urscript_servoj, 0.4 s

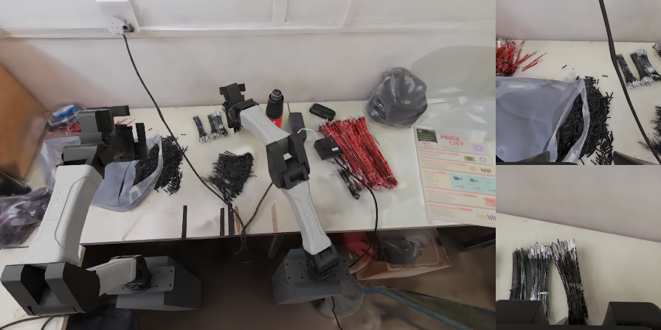R joints 24 145 127 -33 8 11, 560 -34 43, 63 13 -76, 19 -98 -1, 17. L joints 0 72 69 -42 0 -1, 331 270 216, 71 0 -70, 1 -100 1, 74. Camera -109 -43 877, 50 -3 -87, -6 -100 1
servoj([0.4271, 2.5226, 2.2153, -0.5784, 0.1427, 0.1901]) # right
rq_move(198) # right
servoj([-0.0002, 1.2604, 1.2103, -0.7264, 0.0026, -0.0176]) # left
rq_move(0) # left

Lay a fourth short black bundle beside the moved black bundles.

servoj([0.4256, 2.5920, 2.2458, -0.5698, 0.1577, 0.1916]) # right
rq_move(101) # right
